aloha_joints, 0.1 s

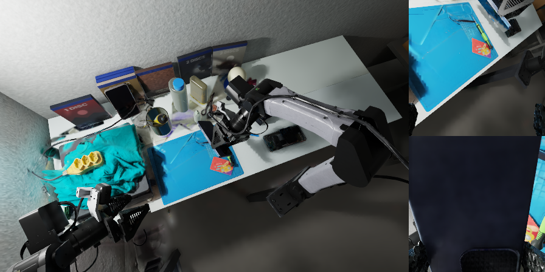R joints 7 95 65 -58 -41 16, 276 -164 112, -6 66 -75, -18 -75 -64, 74. L joints -5 79 61 -56 56 22, 252 145 204, 7 -84 -53, -64 -45 63, 94. Camera 147 -1 768, 27 -19 -94, -56 -83 1
[-0.093, 1.374, 1.073, -0.973, 0.984, 0.385, 1.00, 0.125, 1.663, 1.140, -1.021, -0.716, 0.282, 0.79]

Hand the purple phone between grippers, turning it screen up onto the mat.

[-0.151, 1.402, 0.982, -0.642, 1.137, 0.069, 1.00, 0.168, 1.555, 1.022, -0.790, -1.005, 0.274, 0.36]
